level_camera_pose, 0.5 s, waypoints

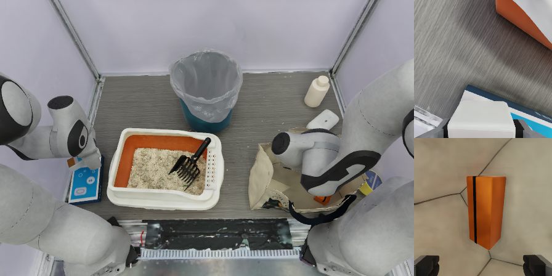R 383 864 354, 68 74 -2, -66 62 42, 76. L -454 861 437, -6 99 -9, 50 -5 -87, 40. Camera 956, -2 86 50, 100 3 0
R596716339568574498434562542076 L387715359494599491550495413040

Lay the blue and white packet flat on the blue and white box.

R596717338567575498433561542078 L385716361492599493547497412035
